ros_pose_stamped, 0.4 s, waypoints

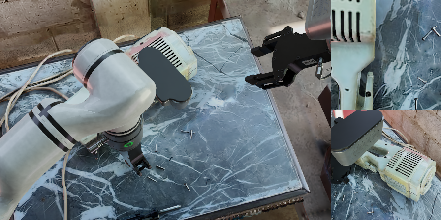R 403 -204 152, 31 53 -79, 87 -49 1, 45. L 349 20 9, 0 1 -100, -92 -40 0, 1. Camera 119 21 790, 36 -10 -93, -26 -96 0
right_pose: {position: {x: 0.4027, y: -0.2044, z: 0.1521}, orientation: {x: -0.817, y: -0.478, z: -0.281, w: 0.161}}
right_gripper: {position: 0.0452}
left_pose: {position: {x: 0.3487, y: 0.0204, z: 0.0086}, orientation: {x: -0.835, y: 0.550, z: 0.002, w: 0.003}}
left_gripper: {position: 0.0012}

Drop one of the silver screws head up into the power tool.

right_pose: {position: {x: 0.4022, y: -0.2044, z: 0.1519}, orientation: {x: -0.819, y: -0.474, z: -0.279, w: 0.166}}
right_gripper: {position: 0.0459}
left_pose: {position: {x: 0.3517, y: 0.0119, z: 0.0143}, orientation: {x: -0.833, y: 0.553, z: 0.000, w: 0.002}}
left_gripper: {position: 0.0162}
